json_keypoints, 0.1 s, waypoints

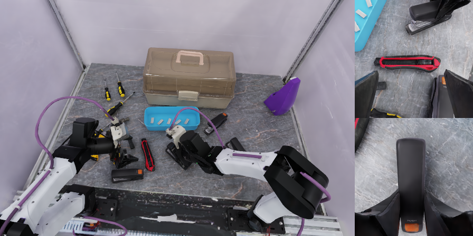R 222 -14 48, 45 53 -71, 76 -65 0, 29. L 202 164 131, 37 -83 -42, -91 -41 0, 89. Camera -127 -19 854, 55 3 -83, 7 -100 1
{"right": {"points": [167.6, -78.0, 133.3, 203.5, 1.9, 47.7, 240.7, -30.0, 47.5]}, "left": {"points": [157.8, 263.4, 181.8, 153.0, 141.7, 131.7, 251.9, 186.5, 131.2]}}

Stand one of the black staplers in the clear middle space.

{"right": {"points": [165.8, -77.0, 130.8, 211.1, -5.7, 45.0, 226.6, -18.4, 45.0]}, "left": {"points": [157.1, 263.6, 180.9, 152.7, 141.6, 131.5, 251.6, 186.4, 131.2]}}
